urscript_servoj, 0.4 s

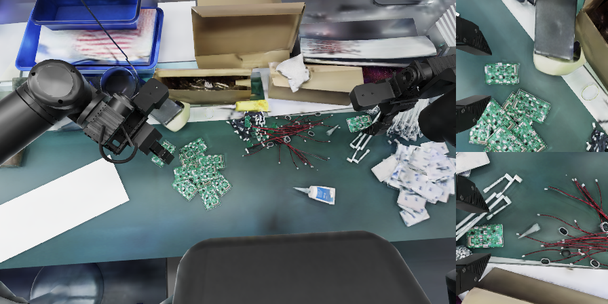R joints -15 -65 25 -112 24 25 89, 402 -369 60, -1 0 -100, 99 13 -1, 62. L joints -69 57 -76 -105 137 79 62, 343 208 70, 1 0 -100, -63 -78 0, 63. Camera 140 29 777, 26 -2 -97, -6 -100 0
servoj([-0.2638, -1.1412, 0.4442, -1.9493, 0.4143, 0.4327, 1.5577]) # right
rq_move(108) # right
servoj([-1.1983, 0.9976, -1.3302, -1.8395, 2.3941, 1.3780, 1.0884]) # left
rq_move(105) # left

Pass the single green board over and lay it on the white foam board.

servoj([-0.2783, -1.1483, 0.4599, -1.9491, 0.3995, 0.4341, 1.5439]) # right
rq_move(106) # right
